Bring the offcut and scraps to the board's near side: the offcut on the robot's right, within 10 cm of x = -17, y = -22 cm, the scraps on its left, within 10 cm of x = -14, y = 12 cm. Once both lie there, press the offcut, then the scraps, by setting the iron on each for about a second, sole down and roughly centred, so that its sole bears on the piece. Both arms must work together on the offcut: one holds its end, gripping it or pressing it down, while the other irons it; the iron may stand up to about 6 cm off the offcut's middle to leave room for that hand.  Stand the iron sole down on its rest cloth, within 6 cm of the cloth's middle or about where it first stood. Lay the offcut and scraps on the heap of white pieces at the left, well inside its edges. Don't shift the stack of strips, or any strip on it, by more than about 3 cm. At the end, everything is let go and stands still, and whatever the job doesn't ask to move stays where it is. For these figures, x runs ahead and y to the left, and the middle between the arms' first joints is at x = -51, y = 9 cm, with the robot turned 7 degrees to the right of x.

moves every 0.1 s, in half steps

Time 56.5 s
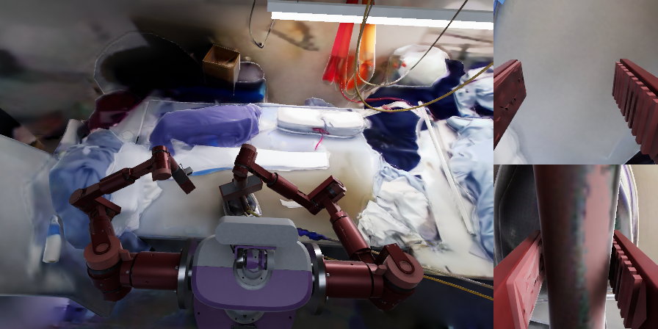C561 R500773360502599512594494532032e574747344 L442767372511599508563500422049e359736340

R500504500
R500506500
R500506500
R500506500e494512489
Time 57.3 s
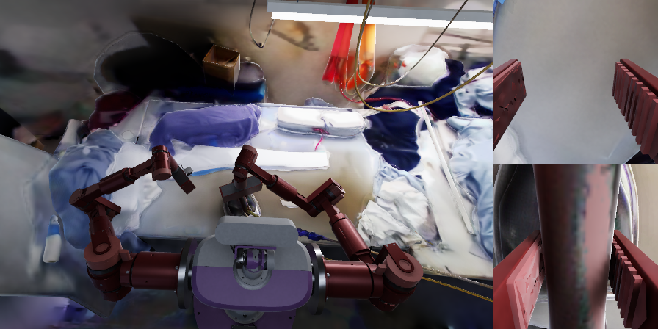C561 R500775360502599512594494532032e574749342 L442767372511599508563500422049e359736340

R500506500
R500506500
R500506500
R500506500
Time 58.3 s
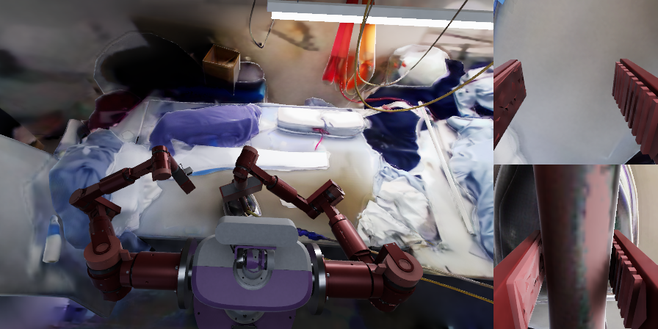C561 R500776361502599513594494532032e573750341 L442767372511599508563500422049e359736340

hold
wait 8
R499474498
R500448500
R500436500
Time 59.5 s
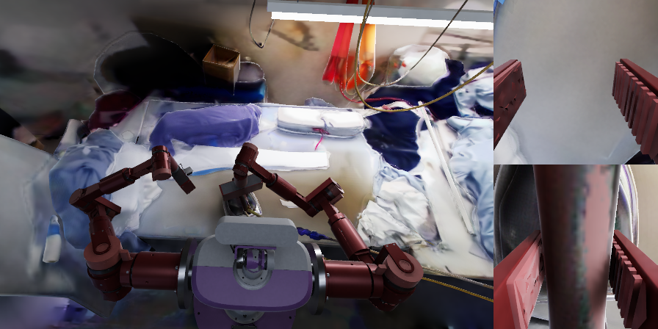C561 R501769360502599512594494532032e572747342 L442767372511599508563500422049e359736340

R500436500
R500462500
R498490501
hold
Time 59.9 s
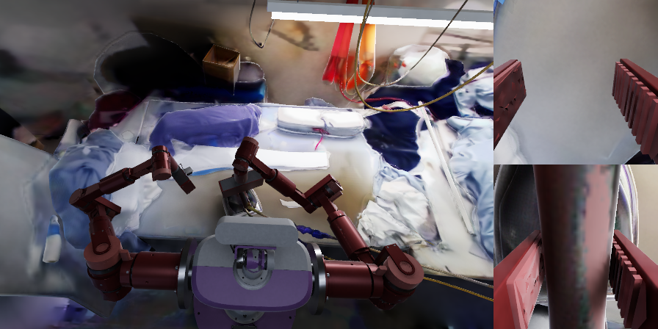C561 R501763361502599512594494532032e570744344 L442767372511599508563500422049e359736340

hold
hold
R505500502e504500501
R520506514e519502506
R540510528497500499490e541504513
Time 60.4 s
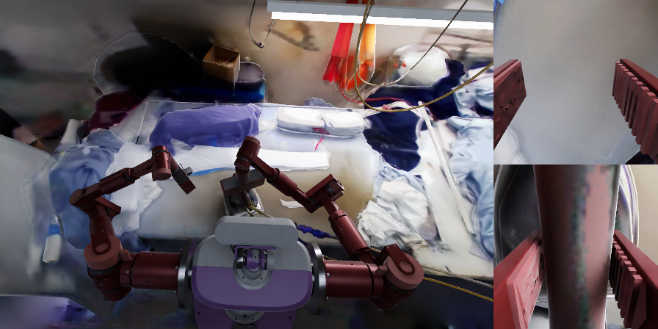C561 R503764362502599512594494533032e573744345 L442767372511599508563500422049e359736340

R562514542e559504517
R584518550497502499490e581506518
R603520556496504499490e598506518
R624520560495504498490e614504514
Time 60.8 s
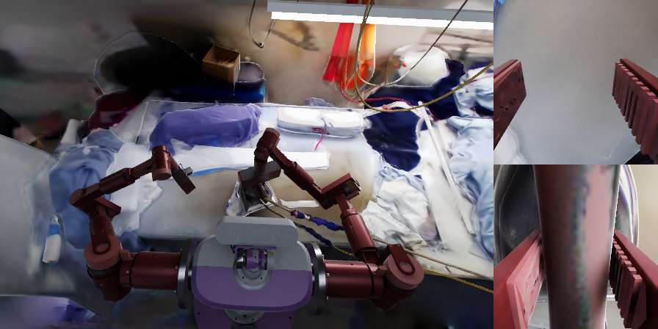C561 R522767373503600509595494532032e591745348 L442767372511599508563500422049e359736340

R641520560495504498490e628502507
R656518554e642500498
R669516545496504499490e652496486
R680514533494506500490e657492471
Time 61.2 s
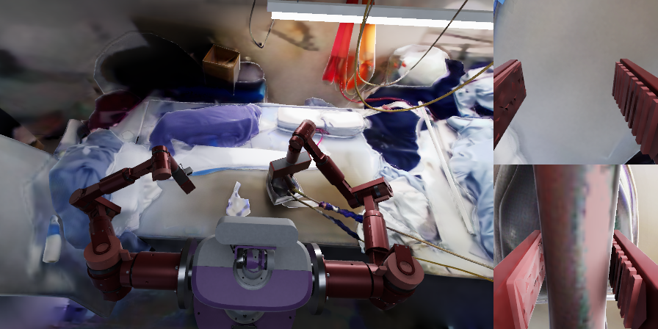C561 R555771383504600505596495529032e620745346 L442767372511599508563500422049e359736340

R688508519496504499490e658488456
R691504505496504499490e657482441
R690500491496506499490e654476425
R687496475496506499490e647472411
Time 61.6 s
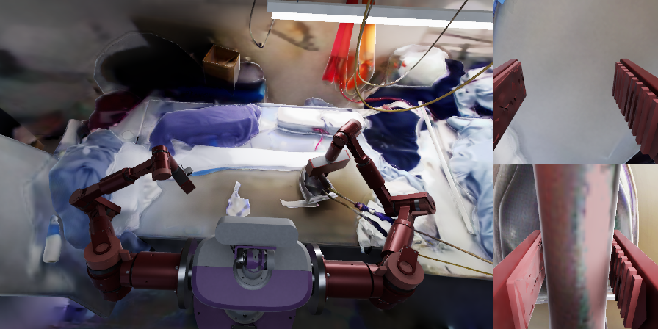C561 R594772383504600502597496526032e653741333 L442767372511599508563500422049e359736340

R679490461496506501490e635470398
R670486447496506501490e623468388
R658484437e608464382
R643482429498504501490e593464379
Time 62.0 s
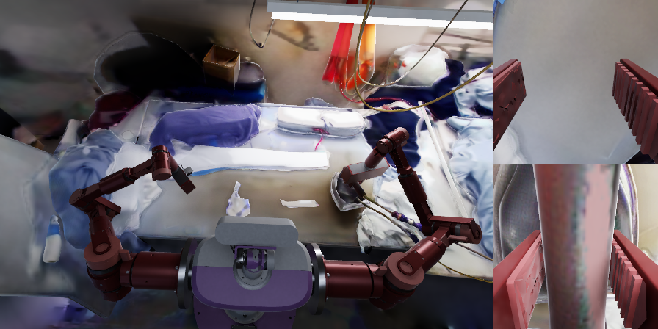C561 R628769372503600500597497523032e677734310 L442767372511599508563500422049e359736340

R627482427498506501490e576464379
R610480426499506503490e560466385
R594480426e548468391
R577482430498504501490e535470402
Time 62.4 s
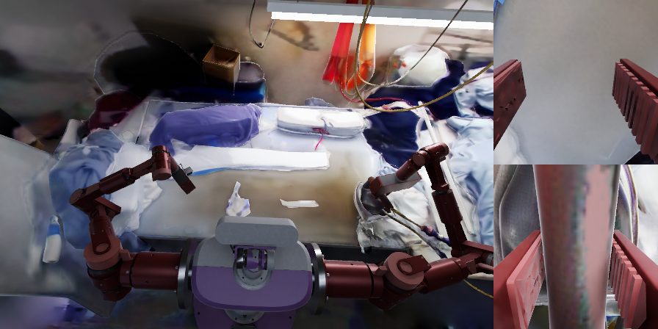C561 R650765357502600499598499519032e689727287 L442767372511599508563500422049e359736340

R561486440e525474417
R546488451499502503490e516480433
R533490463e511486449
R520494478e506490470
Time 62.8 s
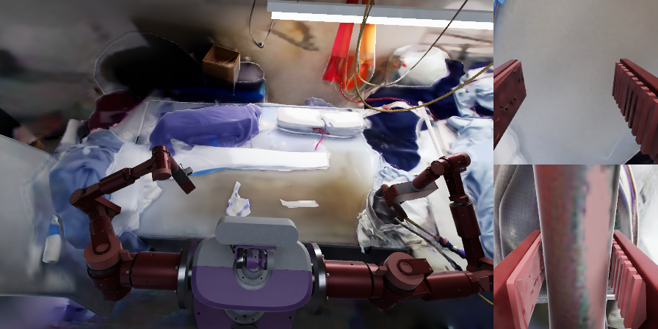C561 R658763348501600498598500517032e693723275 L442767372511599508563500422049e359736340

R507498491e502496489
hold
hold
hold
hold
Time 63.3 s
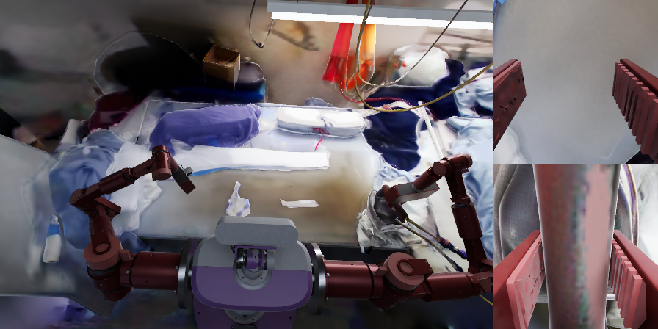C561 R659763348500600498598500518032e693722273 L442767372511599508563500422049e359736340

hold
hold
hold
R499532503e500504489
R499592503e499508467
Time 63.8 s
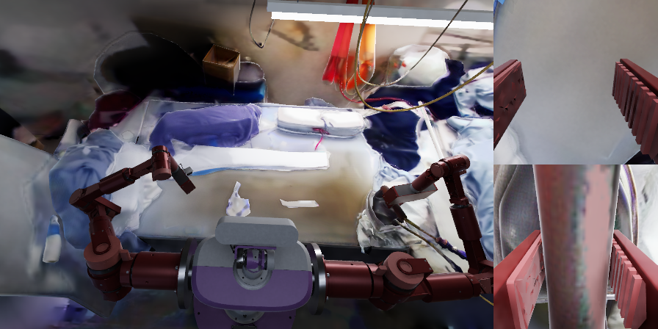C561 R659768348500600499598500518032e693723272 L442767372511599508563500422049e359736340

R501606496e498508460
R501558491e499504479
R501512496
hold
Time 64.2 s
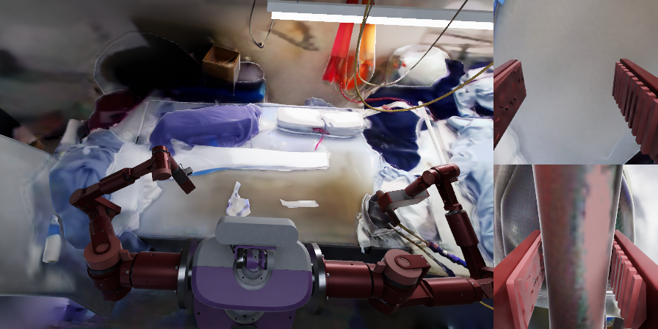C561 R658777347500600498598501518032e693723268 L442767372511599508563500422049e359736340

hold
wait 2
R502502499500502500531
R500502500500500500531
R500500500500500500521
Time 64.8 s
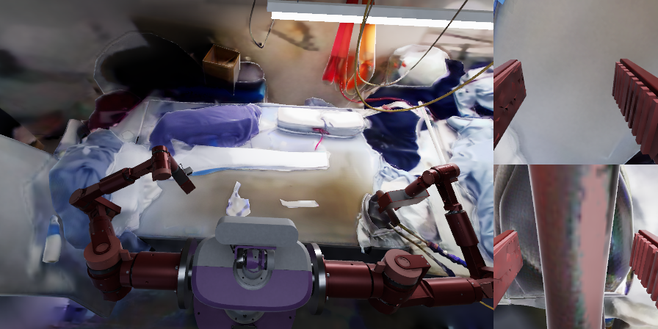C561 R659777348500600499598500518062e693723268 L442767372511599508563500422049e359736340

hold
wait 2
R500464500
R500428500
R499414503
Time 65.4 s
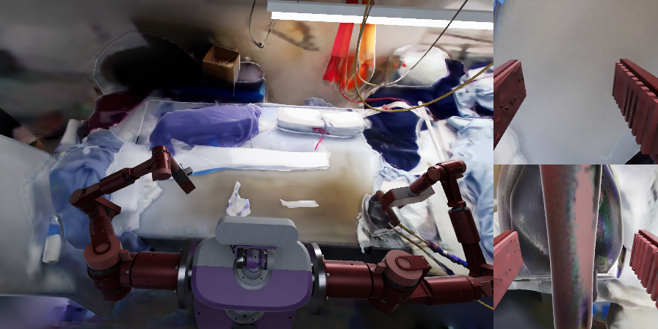C561 R659768347500600498599500517062e693723271 L442767372511599508563500422049e359736340

R499414503
R499450503e491512529
R499486503e493514511
R499506498
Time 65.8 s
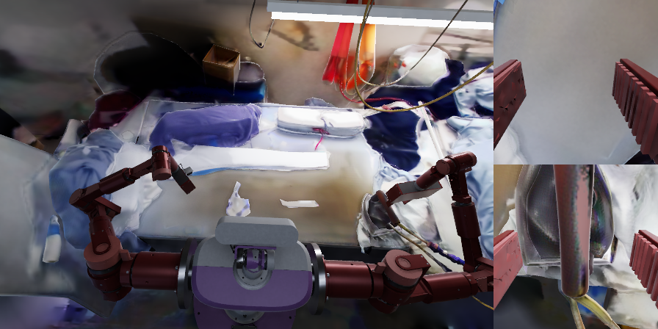C561 R659759348500600499599500517062e692725276 L442767372511599508563500422049e359736340

R500502500
hold
hold
L507502502500496500500e506502504
L529508509497490499500e525504516
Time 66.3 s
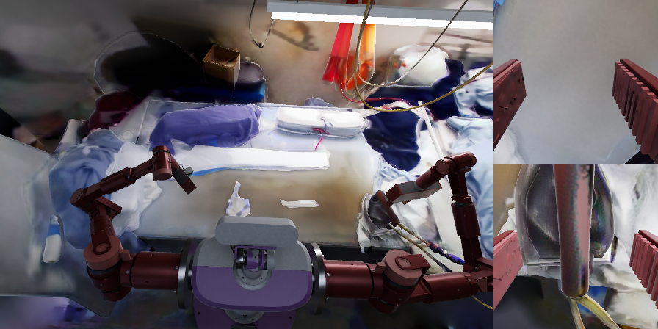C561 R659759348500600499599500517062e692725276 L443768372511599508565499424049e361736341

L557514518495482498500e550506533
L585520523495474498500e574508546
L604524522496470499500e593506552
L616526520494468502500e608502552
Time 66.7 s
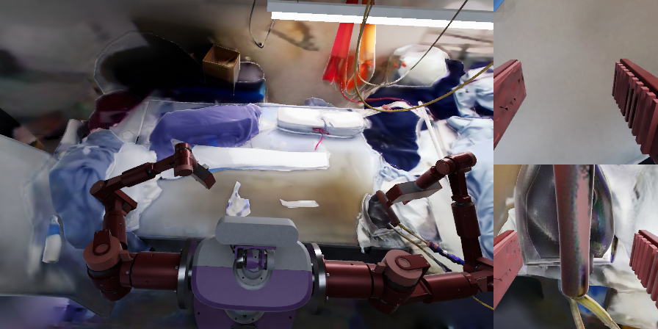C561 R659759348500600499599500517062e692725276 L461772377510599506580496439049e376738350

L622524515497466503500e616500550
L622522507499466504500e617496541
L613520502501470504500e609492531
L596514500503474503500e593492522
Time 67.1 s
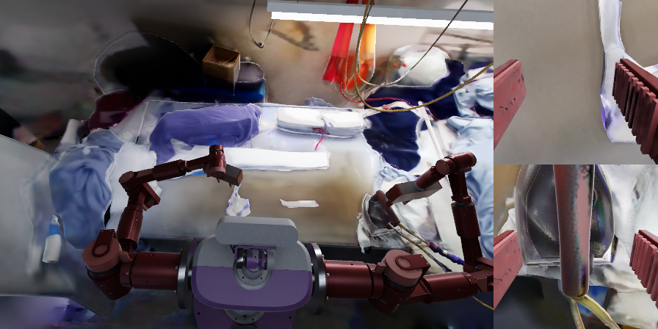C561 R659759348500600499599500517062e692725276 L485777379505600507592498462049e398737358

L573510497503480503500e573492514
L544506497503490501500e543494508
L517502500e516498503
hold
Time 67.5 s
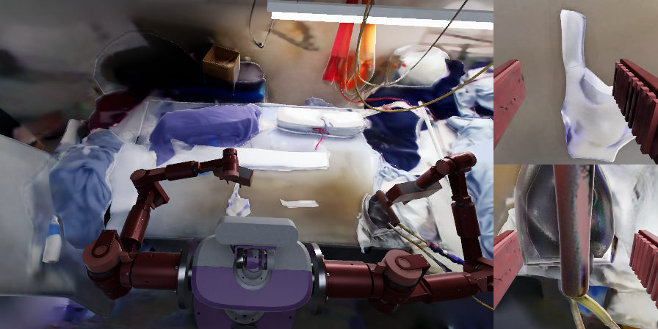C561 R659759348500600499599500517062e692725276 L494778378504600509595499468049e407736359

hold
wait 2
L505530509e501510496
L512590521e498532484
L510606522e499538479
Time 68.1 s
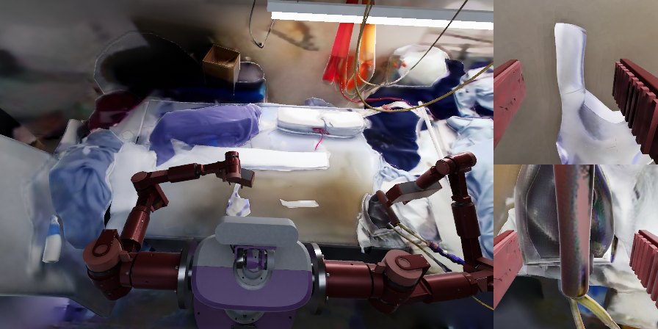C561 R659759348500600499599500517062e692725276 L495789381504599509595499468049e407739358

L503556509e500520489
L500512500
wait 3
L500502500
L500504500
L501504502
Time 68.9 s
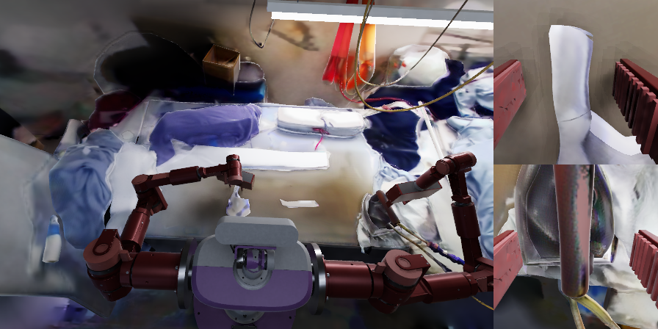C561 R659759348500600499599500517062e692725276 L495794382504600509595500468049e407741356

L500504500
L500504500
L500506500
L500506500
L500506500
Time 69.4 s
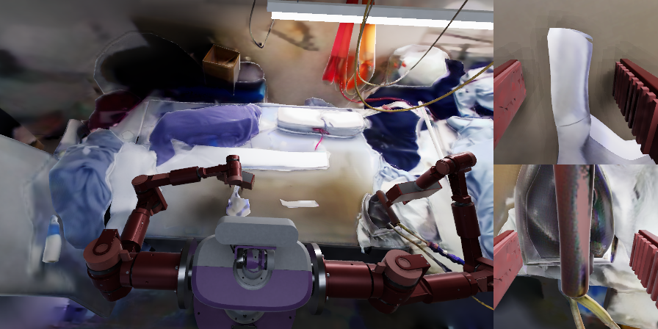C561 R659759348500600499599500517062e692725276 L496795382504599509595499468049e407742356

L500506500
L500504500
L500504500
L500506500
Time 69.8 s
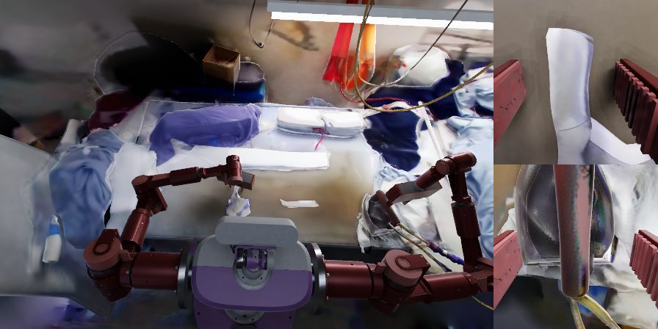C561 R659759348500600499599500517062e692725276 L496796382504599509595499468049e407742356

L500506500
L500506500
L500506500
L500500500
L500500500
L500500500
L499498498
L499498498
hold
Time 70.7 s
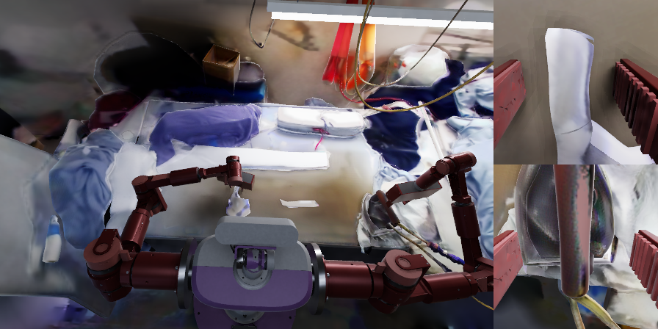C561 R659759348500600499599500517062e692725276 L496796382504599509595499468049e407742356

L500500500500500500460
L500500500500500500460
L500500500500500500471
L500500500500500500483
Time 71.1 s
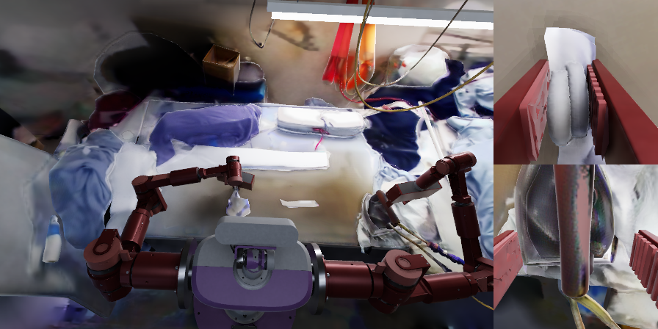C561 R659759348500600499599500517062e692725276 L496796382504599509595499468018e406742356

L500500500500500500483
L500500500500500500483
L490454491
L481408481
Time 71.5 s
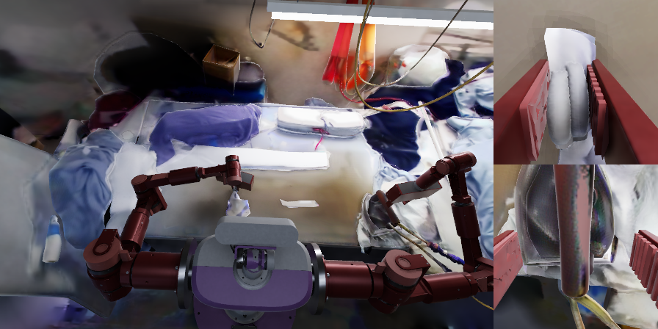C561 R659759348500600499599500517062e692725276 L494791380504600509595499468018e406740357

L478390480
L479390478
L480390480
L480392480
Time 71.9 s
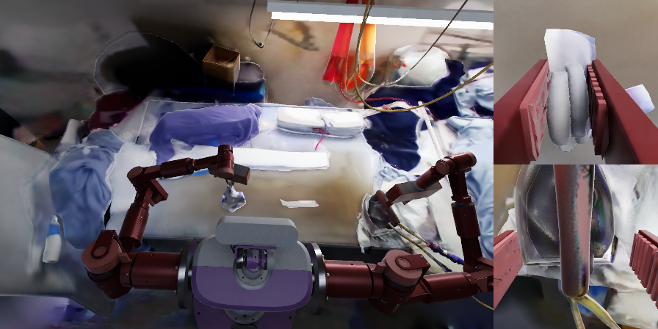C561 R659759348500600499599500517062e692725276 L489768376503600509595500468018e406732361

L480392480
L480390480
L487436488
L497484497e496482506
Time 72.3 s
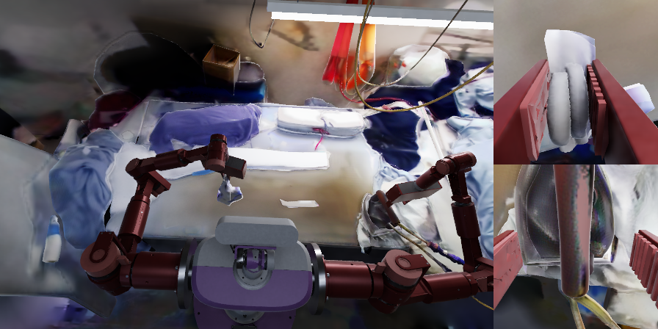C561 R659759348500600499599500517062e692725276 L486750372504599509595499468018e407724365

Le494492502
hold
hold
hold
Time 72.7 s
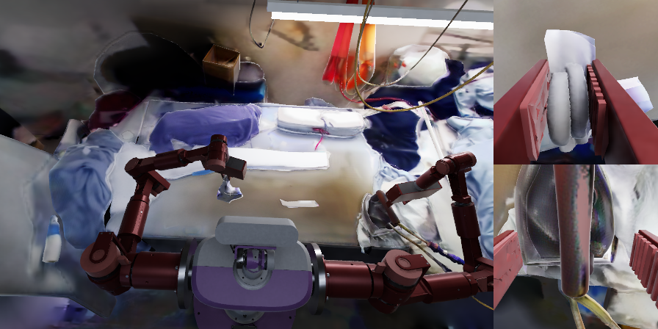C561 R659759348500600499599500517062e692725276 L486751372504600509595499468018e407723365

hold
hold
L493500509e494500500
L467502533498496501490e471502498
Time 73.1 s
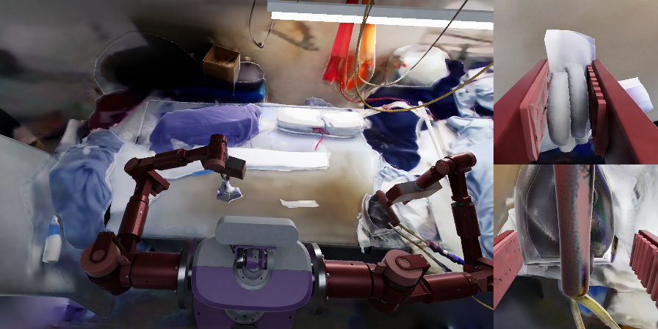C561 R659759348500600499599500517062e692725276 L484751374504600509595499468018e404723364

L431504561496494501490e442504491
L392506584494490502490e415506484
L354508597494488502490e395508474
L322510600494486502490e380506462
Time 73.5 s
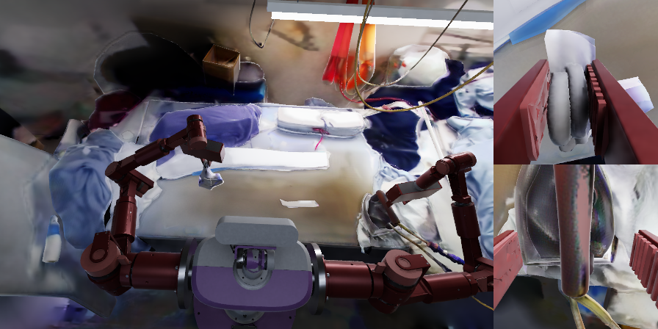C561 R659759348500600499599500517062e692725276 L459752392502600506596500474018e386724360

L293510594494484502490e372502451
L271508578494484500490e369500439
L257504556494484500490e374496428
L257500532494484502490e385492422
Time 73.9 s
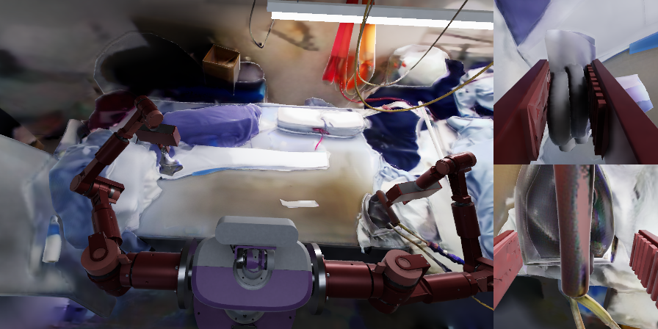C561 R659759348500600499599500517062e692725276 L411753407501600502599499483018e361724347

L267498509496484501490e397488420
L291496492498486501490e412488421
L325492480498490501490e431488431
L371492478498492501490e451490447
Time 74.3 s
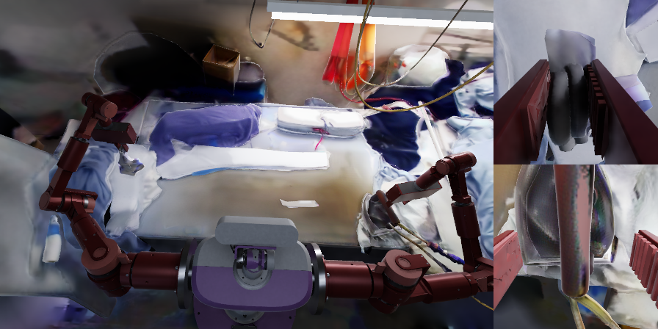C561 R659759348500600499599500517062e692725276 L370752405500600500600500491018e344721333

L424496485e471494468
L472498493e489498487
L495500498
hold
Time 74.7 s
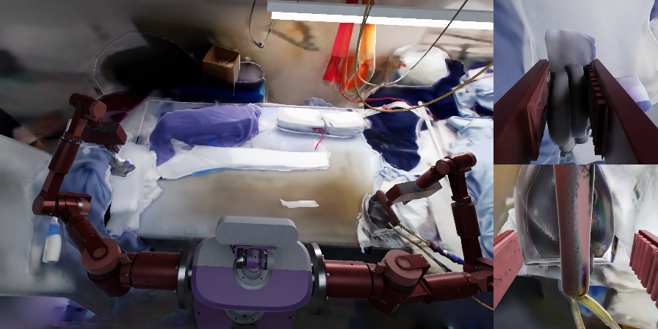C561 R659759348500600499599500517062e692725276 L364752404500600500600500493018e341721330

hold
hold
L504520516e506506504
L508570552501498496490e521518518
L512626585e538532529
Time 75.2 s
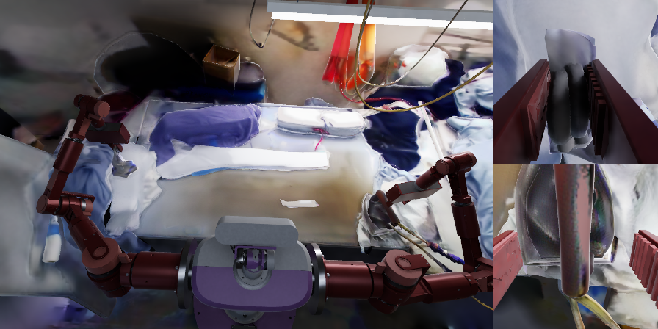C561 R659759348500600499599500517062e692725276 L365761412502600501600498494018e344723332

L510658592e549538536
L504652575499500503490e548536532
L499606543499502504490e533524520
L499544515e513510508
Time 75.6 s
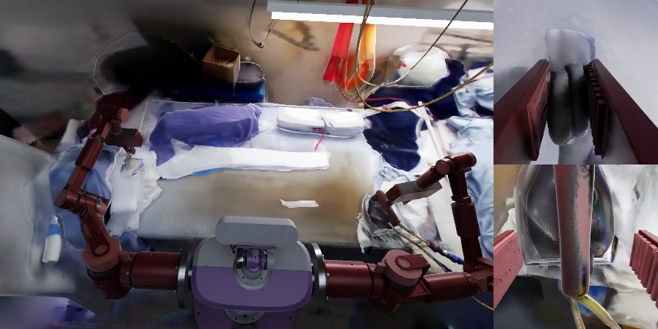C561 R659759348500600499599500517062e692725276 L366787425501600500600499493018e351730337

L501510502
hold
hold
hold
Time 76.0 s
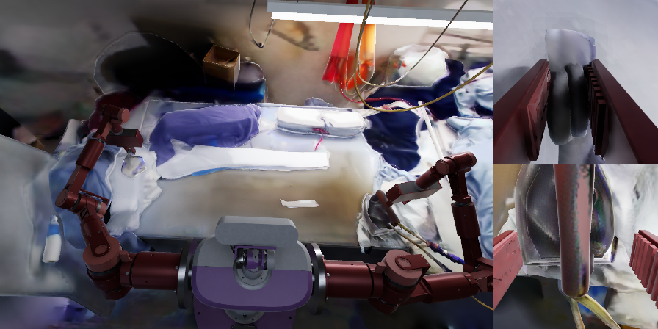C561 R659759348500600499599500517062e692725276 L366788425501600500600499493018e352730337

hold
L502500499500500500523
L500500500500500500523
L500500500500500500513
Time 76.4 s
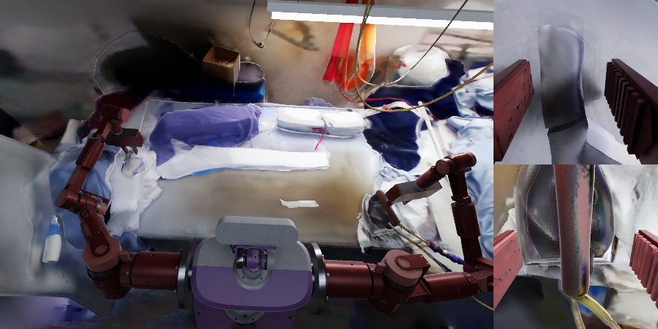C561 R659759348500600499599500517062e692725276 L366787425501600500600499493040e352730337

hold
hold
hold
L500462500500500500510
L500422500500500500510
